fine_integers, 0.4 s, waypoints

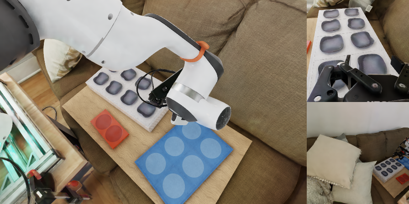R 536 -212 306, 10 85 -52, 99 -12 1, 87. Camera 278 -518 880, 30 42 -86, 70 -71 -11
53600,-21232,30556,-17040,-15214,-9692,8707

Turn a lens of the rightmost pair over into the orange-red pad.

54526,-21609,29595,-17257,-14794,-9949,8780
